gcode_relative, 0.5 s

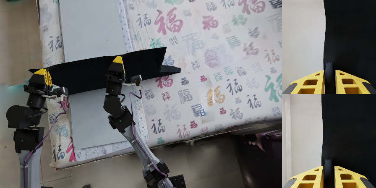R 582 -169 509, 90 -37 22, 22 -3 -97, 9. L 589 113 505, 93 -37 3, 2 -3 -100, 9. Camera 285 -187 1200, 21 -5 -98, -20 -98 1

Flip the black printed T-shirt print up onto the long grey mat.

T1 G91 G1 X0.9 Y0.0 Z-0.7 A0.0 B0.0 C-0.1 S0.3
T2 G91 G1 X1.5 Y-0.3 Z-0.6 A0.1 B0.1 C0.1 S0.0
